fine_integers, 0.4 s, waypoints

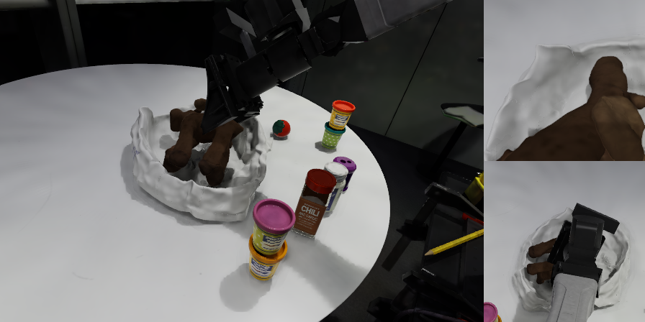R 503 132 103, 70 31 -65, 12 -94 -32, 44. Camera 213 468 348, 45 -69 -57, -78 -62 13
50268,13242,10295,-25711,236,-10844,4388

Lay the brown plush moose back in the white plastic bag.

51185,12287,8561,-25503,608,-11464,66
